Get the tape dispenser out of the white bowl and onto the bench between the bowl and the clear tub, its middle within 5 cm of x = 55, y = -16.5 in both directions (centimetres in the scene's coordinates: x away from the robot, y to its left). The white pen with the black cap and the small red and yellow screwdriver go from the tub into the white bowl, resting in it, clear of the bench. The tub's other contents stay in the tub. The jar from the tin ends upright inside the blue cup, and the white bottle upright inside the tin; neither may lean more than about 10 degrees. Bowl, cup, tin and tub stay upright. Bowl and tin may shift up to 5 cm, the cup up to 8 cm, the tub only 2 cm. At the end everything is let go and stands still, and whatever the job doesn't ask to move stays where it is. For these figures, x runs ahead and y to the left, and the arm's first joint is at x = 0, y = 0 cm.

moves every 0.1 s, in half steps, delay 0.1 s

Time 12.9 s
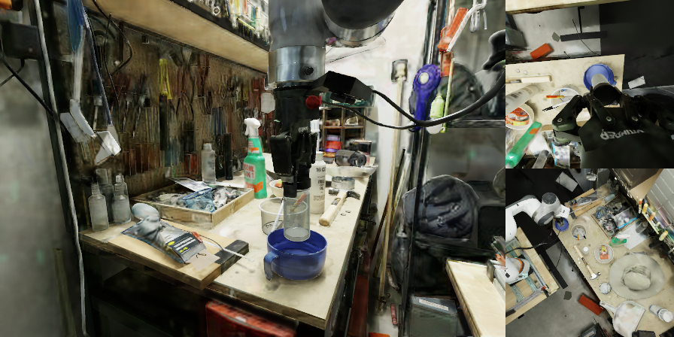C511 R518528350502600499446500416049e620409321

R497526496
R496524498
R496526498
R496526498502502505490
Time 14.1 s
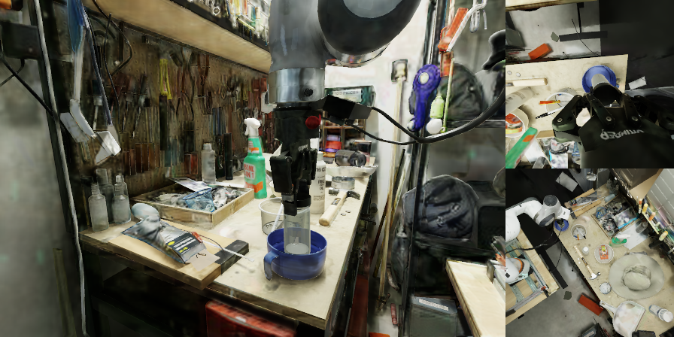C511 R518535350502600499446500416049e616409322

R498526499
R500524500
R500524500
R500524500
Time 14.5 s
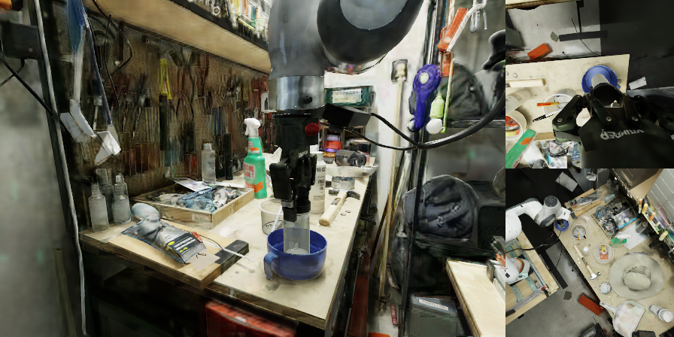C511 R518538350502600499446500416049e614410323

R499524502
R499524502
R502526501
R502524501
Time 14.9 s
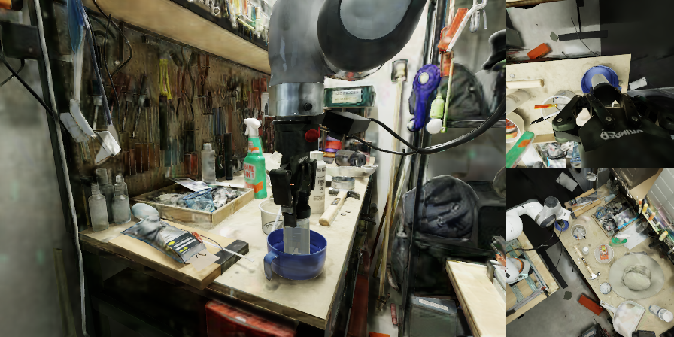C511 R518540350502600499446500416049e613410323

R502522501
R500500500500500500490
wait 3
R500500500500500500527
R500500500500500500527
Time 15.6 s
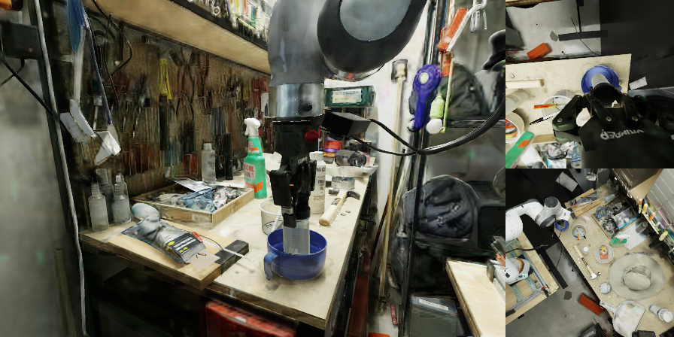C511 R517540350502600499446500416049e612410324

R500500500500500500527
R500500500500500500520
R503502499500500500511
hold
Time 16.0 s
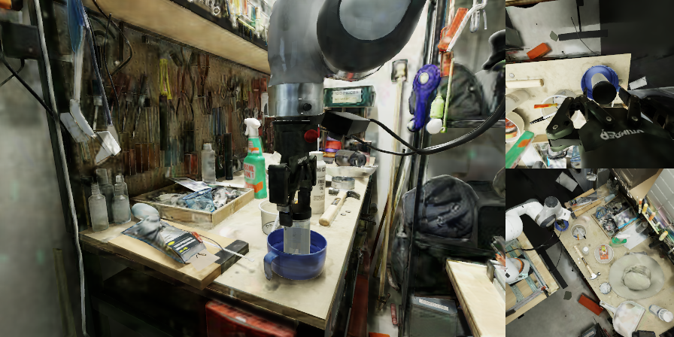C511 R517540350502600499446500416075e612410324

hold
hold
hold
hold
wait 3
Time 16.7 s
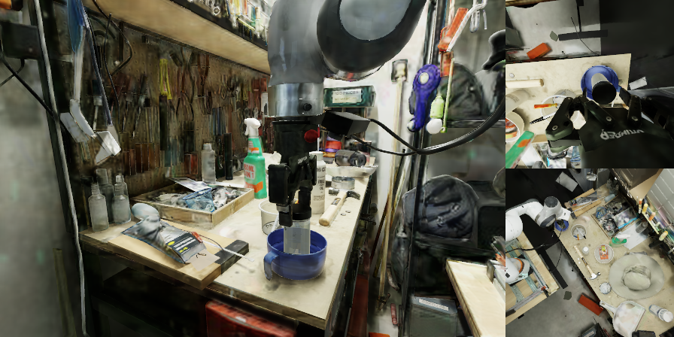C511 R517540350502600499446500416077e612410323

R503478499
R500454500
R500404500500500500512
R497360501499500502512
R498344504501500503509
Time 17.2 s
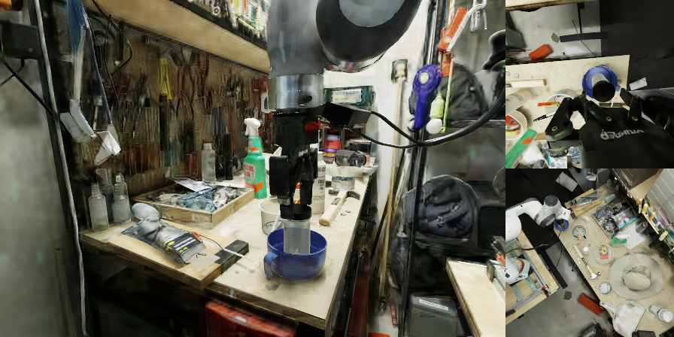C511 R518535350503600499446501416083e615410322

R502348505
R514382533
R523414558
R538450602
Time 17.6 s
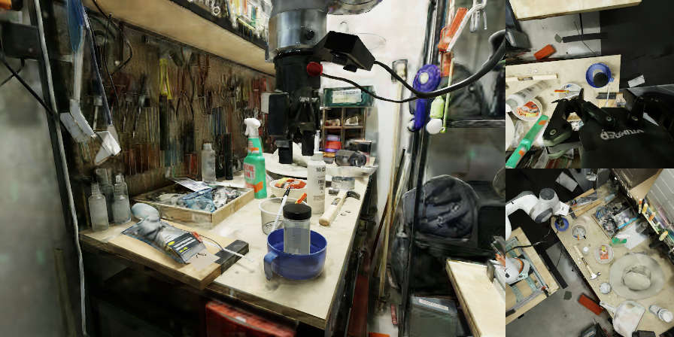C511 R518514352502600500445501417088e625409319

R549474637
R554488658499494502500
R555494664498494504500
R552496662499494502500
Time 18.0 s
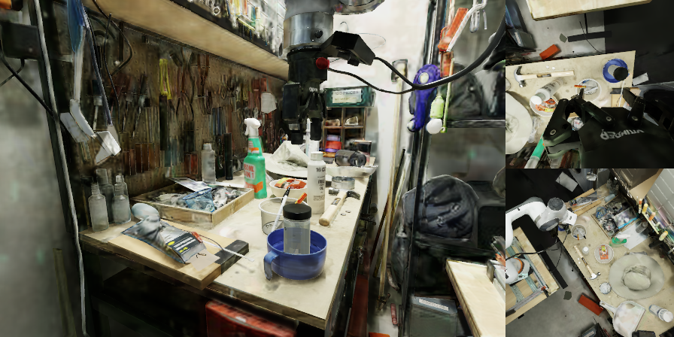C511 R527510372502600500443501418088e628409320

R547496662499494502500
R542498659499492502500
R538500657499492502500
R529500640502492501500
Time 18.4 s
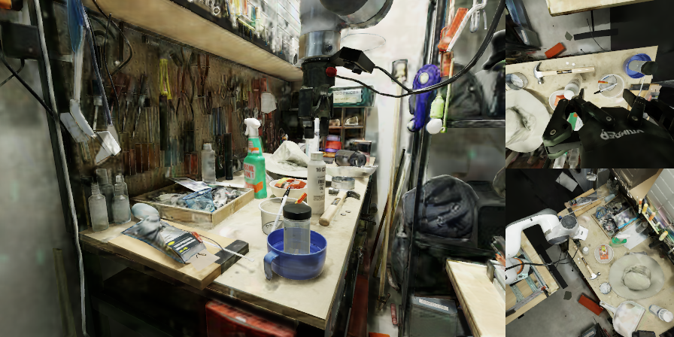C511 R537509395501600499443500418088e627409324

R521500625502492501500
R511500594502492501500
R501500573500492500500
R493498546499494502500
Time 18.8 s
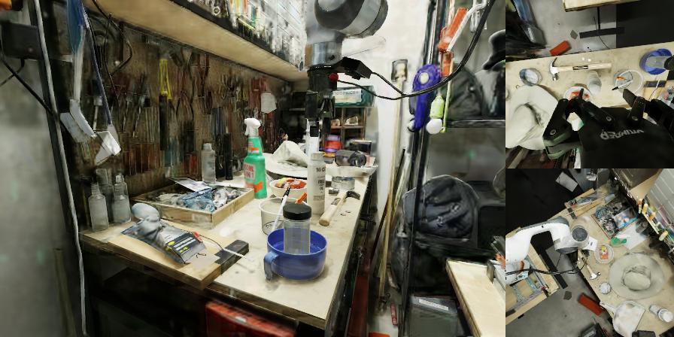C511 R543510412501600500443501418088e622409328

R489498528499494502500
R487496516499494502500
R488496509498494504500
R488494509498494504500
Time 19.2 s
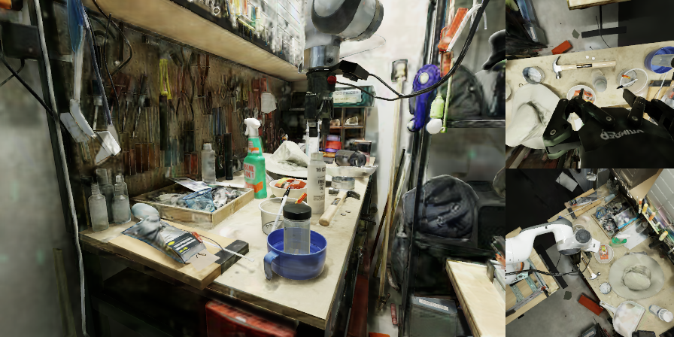C511 R543510416501600501444501417088e620410330

R489496508498494504500
R490496506
R491500504
R493500501
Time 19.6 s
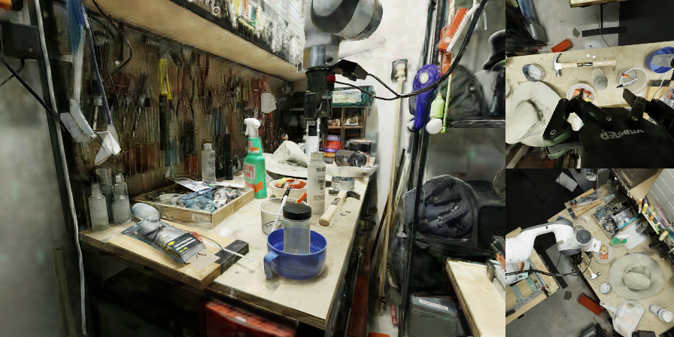C511 R543509417500600501445501416088e620410330

R496500498
R497500496
R500500496
R500498496
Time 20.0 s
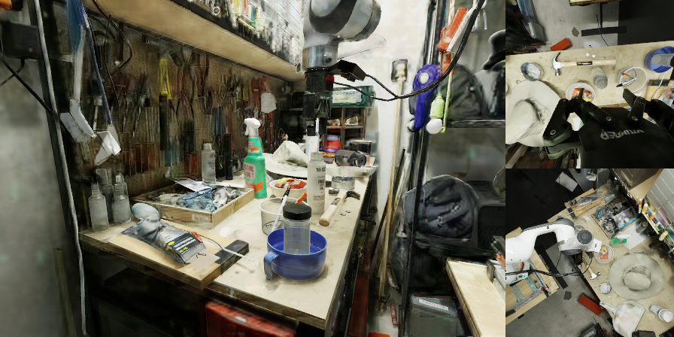C511 R542510417500600500446500416088e619410331

hold
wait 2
R501520498500502500492
R499540497500502500492
R498570495500500500494
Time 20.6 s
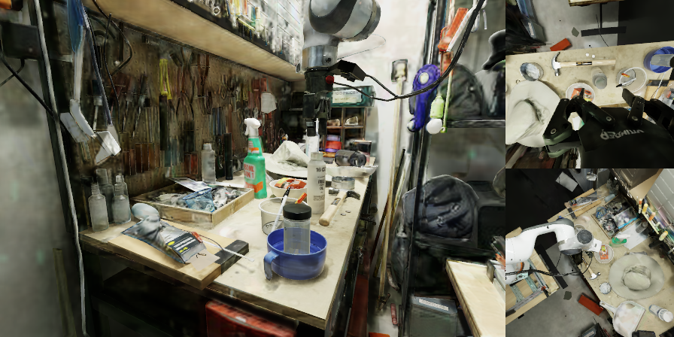C511 R542510417500600500446500416086e619410331

R497594496
R498604499
R500606500
R501588503
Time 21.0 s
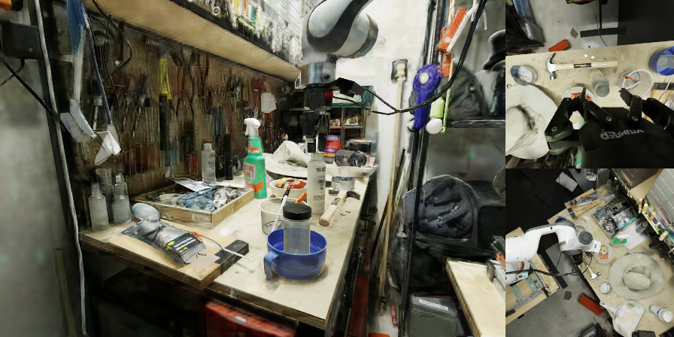C511 R542521416501600498446499416080e615411333

R499570502
R501542503
R502522501
R502510501
